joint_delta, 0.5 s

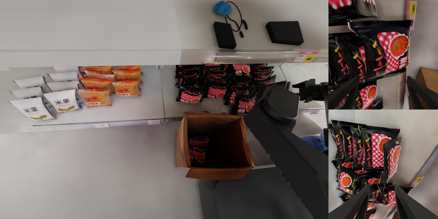R joints -33 1 4 -78 -47 -74 52, 556 -201 185, 51 15 -85, -81 -26 -53, 39. L joints 68 -5 -98 51 44 -32 -53, 536 -13 141, 25 -3 -97, -97 6 -25, 76. Camera 245 573 820, 35 -13 -93, -10 -99 10

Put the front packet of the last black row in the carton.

R500500500500500500500501 L487545495398511464518501
